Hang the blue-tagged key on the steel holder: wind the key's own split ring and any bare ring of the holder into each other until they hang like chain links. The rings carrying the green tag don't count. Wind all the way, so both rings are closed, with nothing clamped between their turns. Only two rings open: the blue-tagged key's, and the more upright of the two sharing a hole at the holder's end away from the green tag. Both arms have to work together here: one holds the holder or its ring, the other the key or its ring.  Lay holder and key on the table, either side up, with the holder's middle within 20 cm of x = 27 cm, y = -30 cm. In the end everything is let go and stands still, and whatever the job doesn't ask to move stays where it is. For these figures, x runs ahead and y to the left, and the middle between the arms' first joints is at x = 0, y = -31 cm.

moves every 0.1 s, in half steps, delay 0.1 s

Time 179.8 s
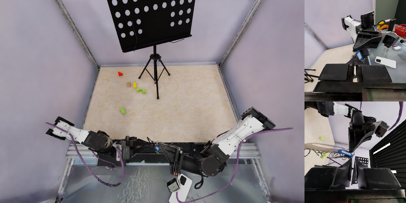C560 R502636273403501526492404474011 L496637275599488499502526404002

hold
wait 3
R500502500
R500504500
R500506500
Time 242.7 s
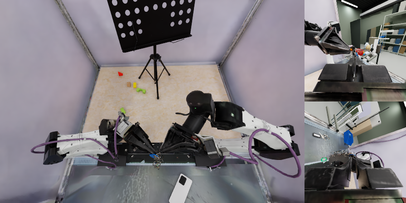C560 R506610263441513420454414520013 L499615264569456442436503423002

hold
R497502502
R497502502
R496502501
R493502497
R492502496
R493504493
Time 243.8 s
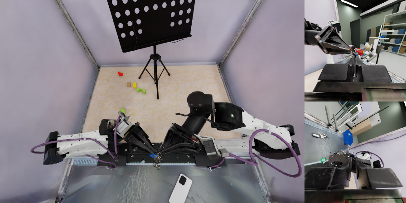C560 R505610262440513421453414522013 L499615264569457442436503423002

R496498491
R497498495
R498498497
R499500496
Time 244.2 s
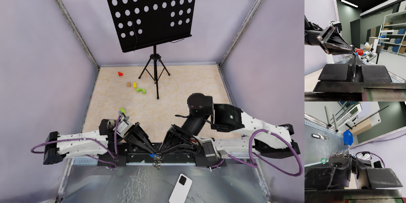C560 R504610262440512421453414522013 L499615264569457442436503423002

R499500496
R499500496
hold
hold
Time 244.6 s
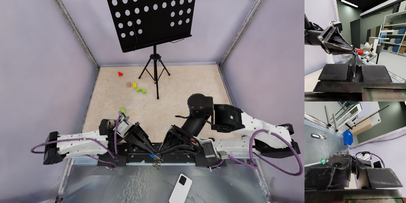C560 R504610261440513421453414522013 L499615264569457442436503423002

hold
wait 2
R501500497498496501500
R499500496
R499500496496494501500
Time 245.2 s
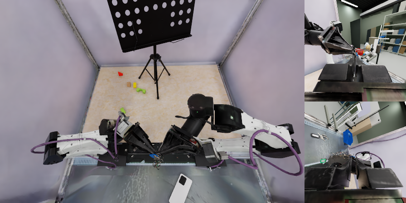C560 R504610261440513421454414522013 L499615264569457442436503423002

R501500494494492502500
R502498492494490502500
R503498493497490502500
R504494495497492502500
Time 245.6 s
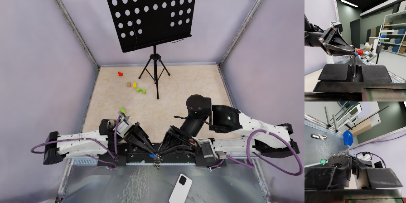C560 R504611261441511420453414522013 L499615264569457442436503423002

R504494495498494501500
R503496498
R502496499
hold
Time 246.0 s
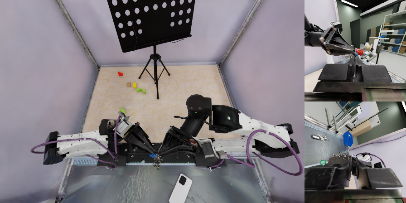C560 R504610260442511419454414522013 L499615264569457442436503423002

hold
R502496499
R502494499
R503494501
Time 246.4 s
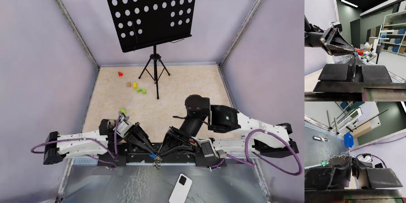C560 R504611260444510418453415522013 L499615264569457442436503423002

R503494501
R501496502
hold
hold
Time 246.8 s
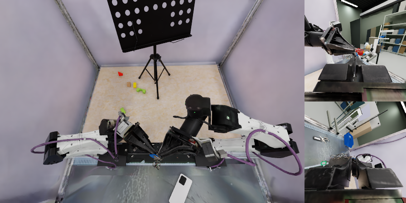C560 R504610260444510418453415522013 L499615264569457442436503423002

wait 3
R499500503
R498500504
R498500504
hold
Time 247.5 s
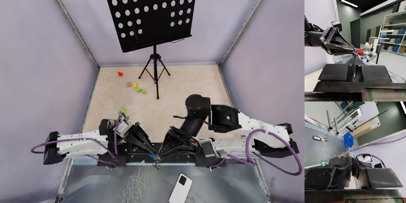C560 R504610260444510418453414521013 L499615264569457442436503423002

hold
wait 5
R501500502
hold
hold
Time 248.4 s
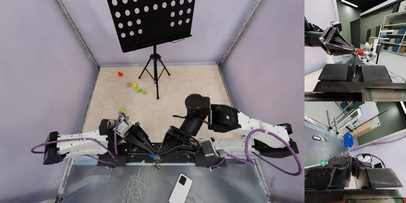C560 R504610260443510418453414522013 L499615264569457442436503423002

hold
hold
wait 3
R500500500500500500487
R500500500500500500487
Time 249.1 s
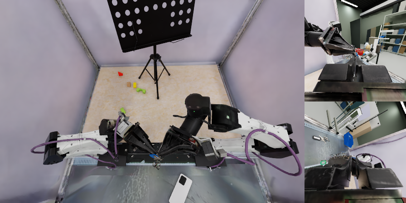C560 R504610260444510418453414522008 L499615264569457442436503423002

R500500500500500500493
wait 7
R500500500504506499499 L501500502500496500499
R502498499508510497499 L499500503500492500499
R502500499512516497499 L499500503500488500499
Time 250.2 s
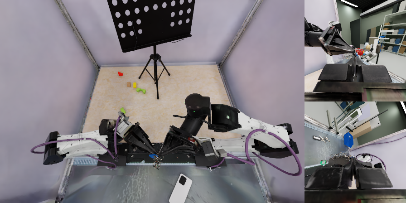C560 R504610261443511419453414522002 L499615264569457442437503423002

R501502502517520496499 L502500506500484500499
R503506501517520496499 L506504505500484500499
R505506504518522495499 L509506506500484500499
R505508507517524493499 L510506508500482500499
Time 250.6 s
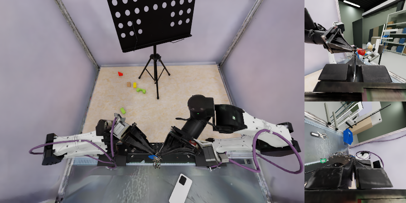C560 R504609260438517424454413519002 L498614264572457445441505419002

R503508508518524495499 L511506509500482500499
R501508509518524495499 L511504509500482500499
R501508512517526496499 L511506509500480500499
R501508512518526498499 L511504509500480500499
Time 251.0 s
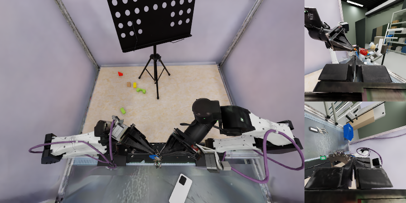C560 R505610260432524430453413516001 L498614264575457450447506416002

R501508512518526498499 L508504509500480500499
R500506514518526498499 L508502512500480500499
R499504516518528498499 L508502512502480499499
R499504516513522498499 L508500512502484499499
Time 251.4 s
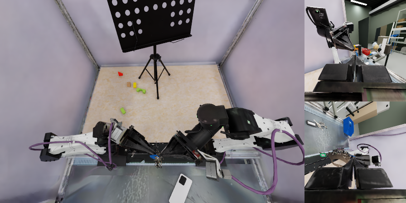C560 R505610260428529437454412513001 L498615264578457454452506413002

R500502514509518499499 L508500509502488499499
R500500514504514499499 L507498507499492498499
R501498512503510501499 L505496504501494497499
R500496510501510502499 L503496501
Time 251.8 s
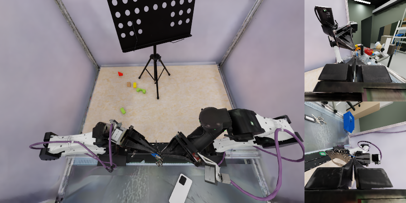C560 R505611260425532442453412512001 L499616265580458458456506410002

R498498508501508502499
R498498508501508502499
R497500507
hold
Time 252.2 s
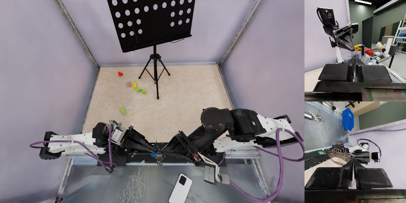C560 R505611262423533446454412512001 L499615265581457459458507410002

R501498497
R499498496
R499498496
R499498496
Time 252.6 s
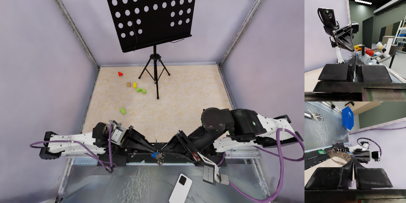C560 R505611262422533446454412513001 L499615266581457460458507409002

R499498496
R499498496
hold
hold
